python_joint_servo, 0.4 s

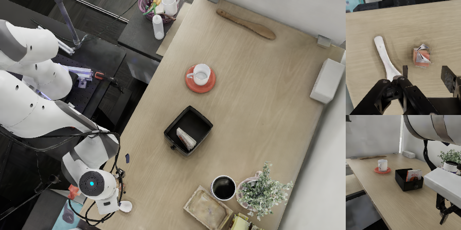R joints -54 18 21 -130 -11 146 -18, 455 -284 88, 0 0 -100, 14 99 0, 54. Camera 683 -221 1292, -12 23 -97, 91 41 -1
arm.servo_j([-0.935, 0.314, 0.367, -2.267, -0.194, 2.553, -0.314])
arm.gripper.move(0.054)

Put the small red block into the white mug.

arm.servo_j([-0.888, 0.381, 0.317, -2.274, -0.233, 2.624, -0.230])
